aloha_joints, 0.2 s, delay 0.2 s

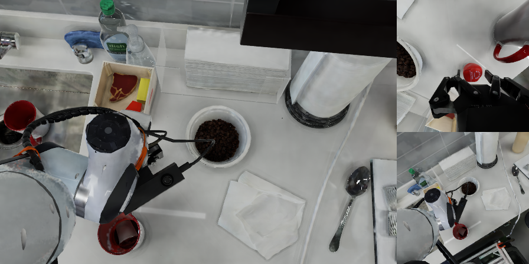R joints -14 6 3 -158 2 164 -53, 383 -72 33, 1 1 -100, -64 77 0, 74. Camera 228 -235 948, 28 3 -96, 13 -99 0
[-0.241, 0.100, 0.049, -2.757, 0.027, 2.861, -0.920, 0.84]

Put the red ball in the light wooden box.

[-0.242, 0.100, 0.043, -2.756, 0.009, 2.860, -0.922, 0.34]
